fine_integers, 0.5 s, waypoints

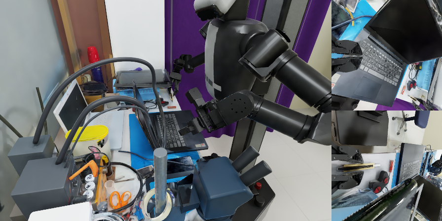R 194 -373 21, 32 77 -55, 94 -17 30, 20. L 252 144 104, 35 -60 -72, -86 -50 0, 0. Camera 439 832 665, -14 -83 -53, -99 17 0
19414,-37312,2122,-17699,-17324,-12234,2029,25244,14409,10352,22639,-13003,9121,0

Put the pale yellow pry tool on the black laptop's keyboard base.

18609,-37091,4318,-17699,-17324,-12234,0,25238,14396,10352,22637,-12995,9130,0
